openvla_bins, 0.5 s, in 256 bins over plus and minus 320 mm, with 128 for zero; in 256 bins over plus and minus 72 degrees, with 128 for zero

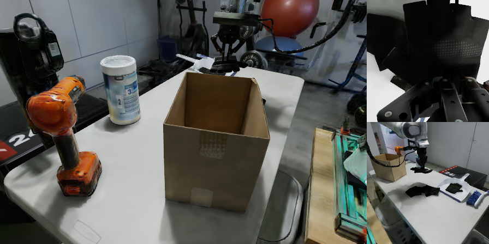R 166 -249 851, -4 83 56, -98 -14 14, 13. Camera 434, 3 -83 -56

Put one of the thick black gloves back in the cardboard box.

119 125 74 128 131 130 0
